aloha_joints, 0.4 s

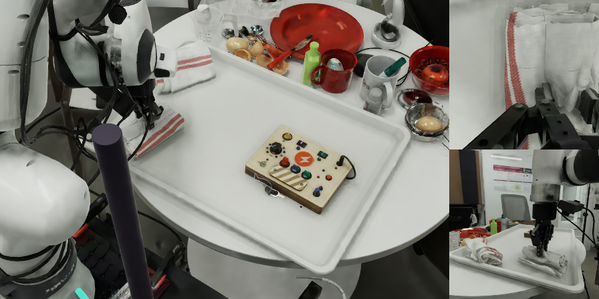R joints 7 22 9 -144 -19 166 47, 432 149 50, 1 0 -100, 22 98 0, 25. Camera -223 -510 1024, 54 36 -76, 56 -83 0
[0.122, 0.381, 0.150, -2.516, -0.337, 2.898, 0.813, 0.30]

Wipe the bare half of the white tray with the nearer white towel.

[-0.057, 0.424, 0.159, -2.469, -0.341, 2.886, 0.545, 0.00]
